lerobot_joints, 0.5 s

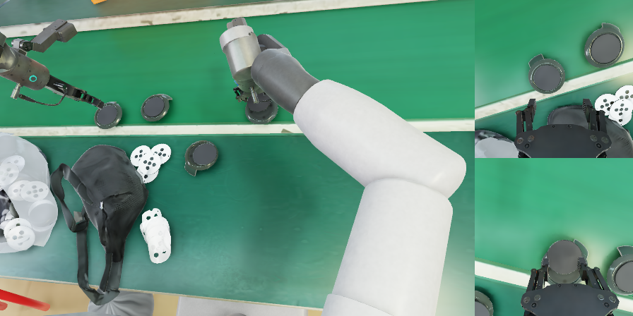R joints 84 18 -94 -61 125 53 -45, 596 -83 63, 35 6 -93, 32 -95 6, 44. L joints -115 47 130 -73 -112 60 -2, 541 336 129, 23 -7 -97, -29 -96 0, 72. Camera 147 -196 699, 39 20 -90, 10 -98 -17
{"right_j1.pos": 84.1, "right_j2.pos": 18.1, "right_j3.pos": -94.2, "right_j4.pos": -61.4, "right_j5.pos": 125.3, "right_j6.pos": 53.4, "right_j7.pos": -44.9, "right_grip.pos": 61, "left_j1.pos": -114.7, "left_j2.pos": 47.3, "left_j3.pos": 130.5, "left_j4.pos": -72.8, "left_j5.pos": -111.9, "left_j6.pos": 60.0, "left_j7.pos": -1.7, "left_grip.pos": 99}

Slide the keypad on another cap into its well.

{"right_j1.pos": 83.8, "right_j2.pos": 5.7, "right_j3.pos": -97.3, "right_j4.pos": -38.1, "right_j5.pos": 110.5, "right_j6.pos": 57.7, "right_j7.pos": -24.0, "right_grip.pos": 60, "left_j1.pos": -114.7, "left_j2.pos": 47.3, "left_j3.pos": 130.5, "left_j4.pos": -72.8, "left_j5.pos": -111.9, "left_j6.pos": 60.0, "left_j7.pos": -1.7, "left_grip.pos": 100}
